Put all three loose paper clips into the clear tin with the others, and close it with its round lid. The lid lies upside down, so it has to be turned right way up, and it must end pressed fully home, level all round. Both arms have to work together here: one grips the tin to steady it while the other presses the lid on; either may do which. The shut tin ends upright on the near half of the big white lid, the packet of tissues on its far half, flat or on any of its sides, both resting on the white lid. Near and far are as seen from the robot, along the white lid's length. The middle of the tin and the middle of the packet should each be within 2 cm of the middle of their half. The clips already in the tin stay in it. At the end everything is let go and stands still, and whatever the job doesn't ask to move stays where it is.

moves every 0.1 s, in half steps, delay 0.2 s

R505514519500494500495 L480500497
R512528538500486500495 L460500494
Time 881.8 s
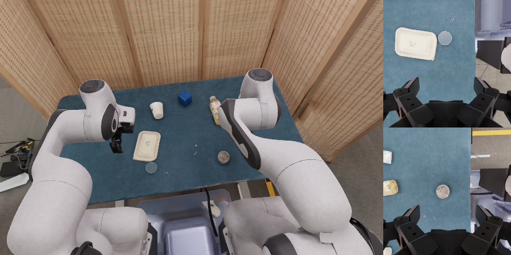C558 R548712373501600500510500400085e558627256 L427713361500600499507499400085e434628244

R518542557500478500500 L443500491
R517542559500474500500 L443500489
R516538557500472500500 L453500491
R516538555498472500500 L459500492
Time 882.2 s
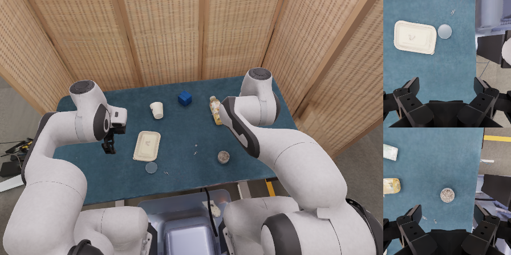C558 R550718381501600501522500402080e558623265 L418713360500600499507499400085e434628243

R518540557498474500500 L479500495
R518542557500474500500 L494500499
R516540555500472500500 L502498500
R516540555500472500500
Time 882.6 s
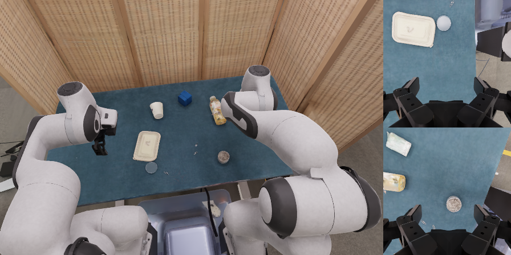C558 R554726392501600500542500409080e559620281 L411713359500600499507499400085e434628243

R516540557500472500500
R516542557500474502500
R516542555500474502500
R516542557500472502500
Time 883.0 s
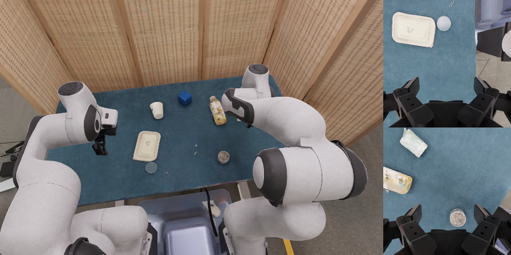C558 R557735403501600501560500420080e558620296 L412713359500600499507499400085e434628243

R514542555500472500500
R514544555500474500500
R514542555500474500500
R516544555500472502500
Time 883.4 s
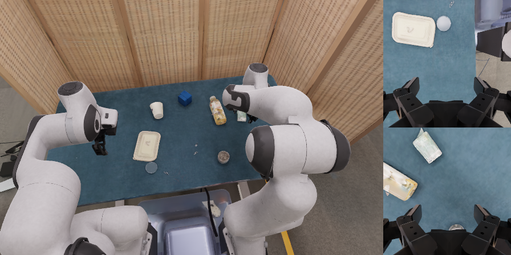C558 R561744415501600501575500434080e556623311 L412713359500600499507499400085e434628243

R516544555500472502500
R516544555500474502500
R512544554498474500500
R512546554500472500500
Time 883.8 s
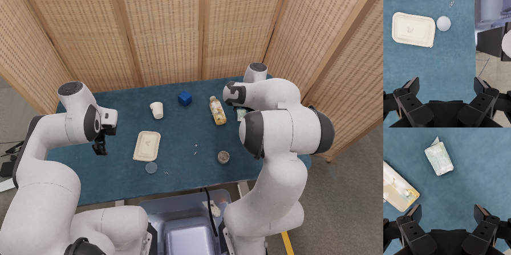C558 R564753425501600501587500451080e555628325 L412713359500600499507499400085e434628243

R514548553500472502500
R515546549500474502500
R509526532500486502500
R502522525500488500500
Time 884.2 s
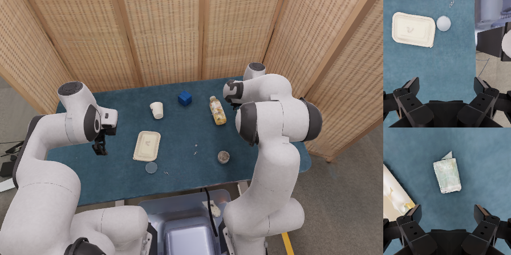C558 R567763436501600500596499470080e555635337 L412713359500600499507499400085e434628243

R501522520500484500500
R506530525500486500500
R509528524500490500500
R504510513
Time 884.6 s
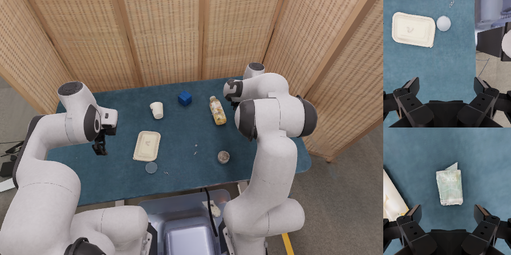C558 R568767441500600500598500480080e556639343 L412713359500600499507499400085e434628243

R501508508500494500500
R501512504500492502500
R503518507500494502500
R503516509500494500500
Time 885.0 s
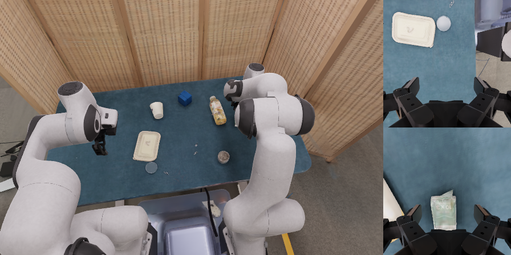C558 R569771444500600500599500486080e557643346 L412713359500600499507499400085e434628243

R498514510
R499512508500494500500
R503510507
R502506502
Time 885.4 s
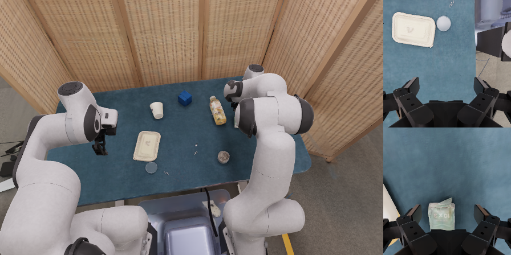C558 R569774445500600500600500490080e558645348 L412713359500600499507499400085e434628243

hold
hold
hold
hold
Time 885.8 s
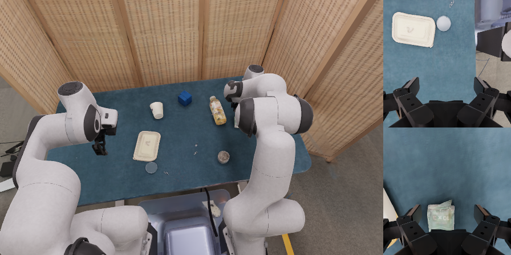C558 R570775446500600500600500492080e558646349 L412713359500600499507499400085e434628243

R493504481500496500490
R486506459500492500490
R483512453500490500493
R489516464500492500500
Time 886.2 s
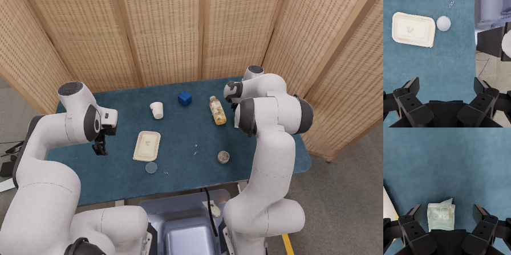C558 R569776443500600500600500494073e558645348 L412713359500600499507499400085e434628243

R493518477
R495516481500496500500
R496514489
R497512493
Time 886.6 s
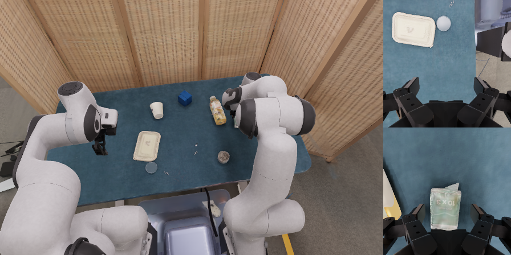C558 R566779436500600500600500498070e557643346 L412713359500600499507499400085e434628243

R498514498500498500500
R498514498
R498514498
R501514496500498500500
